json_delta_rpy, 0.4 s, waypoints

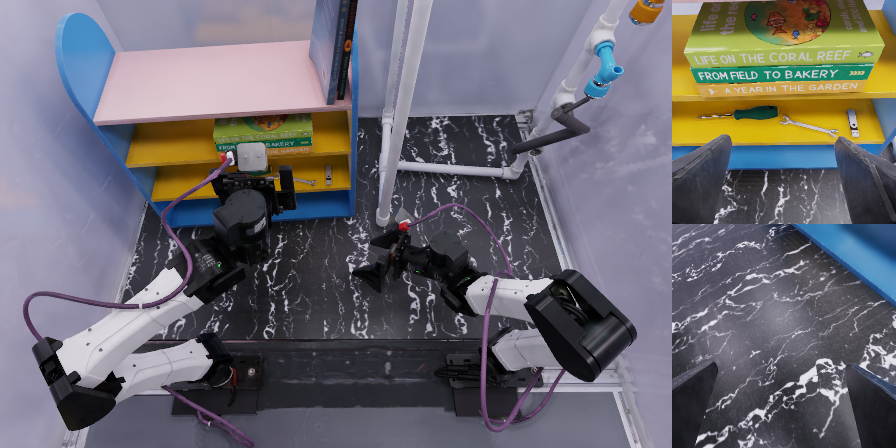R 230 -32 120, 42 89 -17, 87 -45 -22, 97. L 285 172 351, 100 5 -8, 5 -100 -2, 80. Camera -181 18 963, 51 2 -86, 0 -100 -3

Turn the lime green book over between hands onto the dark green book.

{"right": {"position": {"x": -0.5, "y": 0.0, "z": 0.9}, "rotation": {"roll": -0.1, "pitch": 0.2, "yaw": 0.0}, "grip": 0.99}, "left": {"position": {"x": -1.7, "y": 2.4, "z": 0.4}, "rotation": {"roll": -0.3, "pitch": -0.3, "yaw": -0.2}}}
